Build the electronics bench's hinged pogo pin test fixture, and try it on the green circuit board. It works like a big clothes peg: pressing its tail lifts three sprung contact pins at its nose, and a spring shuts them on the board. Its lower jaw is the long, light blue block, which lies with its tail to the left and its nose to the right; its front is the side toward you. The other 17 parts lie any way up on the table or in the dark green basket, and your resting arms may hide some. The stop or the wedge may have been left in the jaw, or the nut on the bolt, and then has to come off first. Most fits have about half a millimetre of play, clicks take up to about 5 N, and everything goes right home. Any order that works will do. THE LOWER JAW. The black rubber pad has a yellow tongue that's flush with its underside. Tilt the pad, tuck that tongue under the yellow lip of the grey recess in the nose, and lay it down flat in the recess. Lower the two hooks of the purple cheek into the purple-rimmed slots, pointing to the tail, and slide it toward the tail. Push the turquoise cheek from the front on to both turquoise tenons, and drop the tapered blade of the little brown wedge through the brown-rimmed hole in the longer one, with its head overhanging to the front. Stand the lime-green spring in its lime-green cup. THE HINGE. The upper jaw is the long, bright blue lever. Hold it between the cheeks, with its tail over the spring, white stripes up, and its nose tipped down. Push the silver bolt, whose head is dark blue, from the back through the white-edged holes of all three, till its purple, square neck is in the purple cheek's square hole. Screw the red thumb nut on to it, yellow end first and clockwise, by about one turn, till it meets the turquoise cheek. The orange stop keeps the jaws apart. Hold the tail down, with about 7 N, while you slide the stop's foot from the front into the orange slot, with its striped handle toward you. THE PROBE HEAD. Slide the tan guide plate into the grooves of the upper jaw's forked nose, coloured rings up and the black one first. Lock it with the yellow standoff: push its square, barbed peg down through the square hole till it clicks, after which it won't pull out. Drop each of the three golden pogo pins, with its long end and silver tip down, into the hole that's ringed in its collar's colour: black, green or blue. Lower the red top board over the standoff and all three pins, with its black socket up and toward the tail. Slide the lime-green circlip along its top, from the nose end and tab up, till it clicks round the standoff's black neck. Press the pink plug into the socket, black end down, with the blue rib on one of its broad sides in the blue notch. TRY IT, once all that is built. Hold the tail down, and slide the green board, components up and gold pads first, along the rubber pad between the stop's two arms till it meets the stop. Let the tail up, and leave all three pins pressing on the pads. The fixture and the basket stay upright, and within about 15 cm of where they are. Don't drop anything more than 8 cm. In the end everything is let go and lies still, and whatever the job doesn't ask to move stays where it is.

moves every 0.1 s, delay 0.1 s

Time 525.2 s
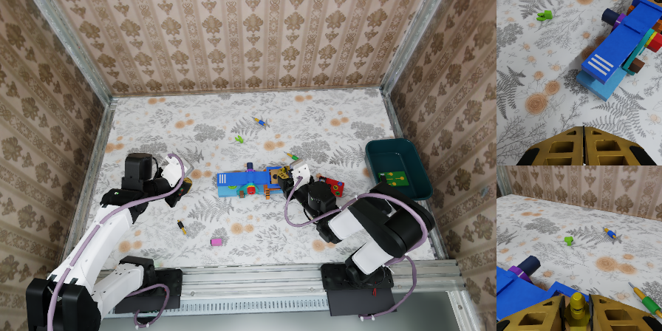C561 R516708361450520584586500551018 L445701347554567551569500428000

R499492501504500503490
R500492500504500503490
R499493500504500503490
R498493498504500503490
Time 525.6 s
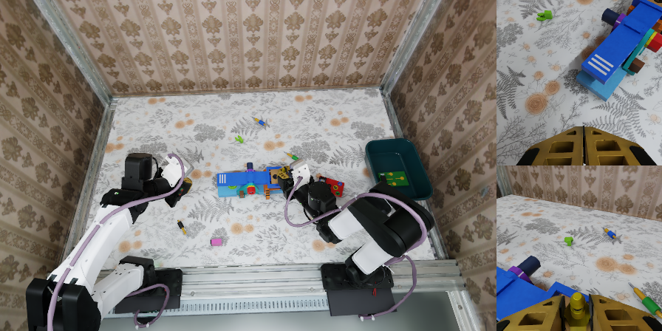C561 R516708361450519584586500551018 L445701347554567551569500428000

R496493498504500503490
R495493498503499503490
R493494499503499503490
R493494500503498503490
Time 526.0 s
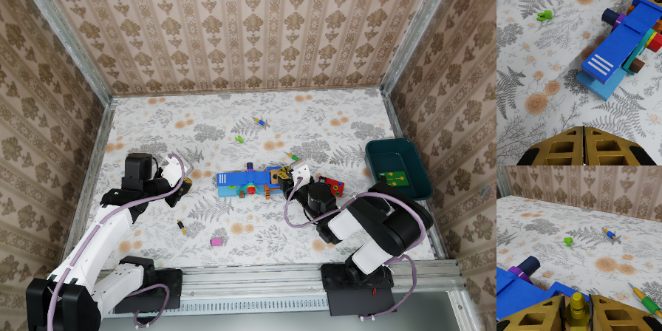C561 R516708361450519585586500551018 L445701347554567551569500428000

R494494501503498503490
R495494502503498503490
R497494503503499503490
R499493503503499503490
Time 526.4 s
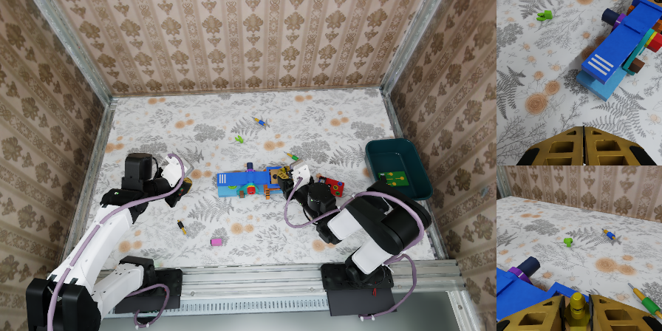C561 R516708361450518585586500551018 L445701347554567551569500428000

R497494502503499503490
R496495500503499503490
R495497499502498503490
R495498499502498502490
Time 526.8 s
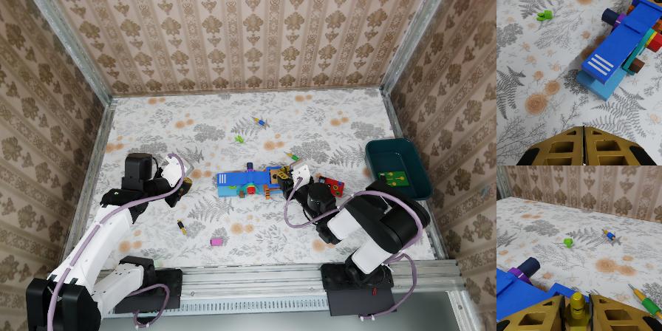C561 R516708361450518585586500551018 L445701347554567551569500428000

R496498500
R497498500
R497498500
R497498500
